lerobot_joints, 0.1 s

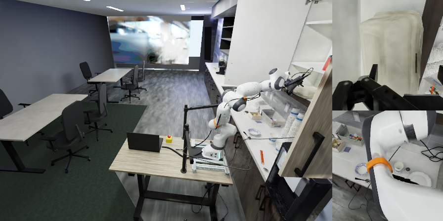R joints 66 -22 -40 -104 -37 144 -64, 632 172 718, 84 17 -51, -50 -11 -86, 87. Camera -340 -1300 1191, -13 88 -46, 99 15 0
{"j1.pos": 65.9, "j2.pos": -22.1, "j3.pos": -40.1, "j4.pos": -104.2, "j5.pos": -37.1, "j6.pos": 143.5, "j7.pos": -63.9, "grip.pos": 99}

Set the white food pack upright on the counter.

{"j1.pos": 67.7, "j2.pos": -18.9, "j3.pos": -43.4, "j4.pos": -102.0, "j5.pos": -34.3, "j6.pos": 145.8, "j7.pos": -66.0, "grip.pos": 100}
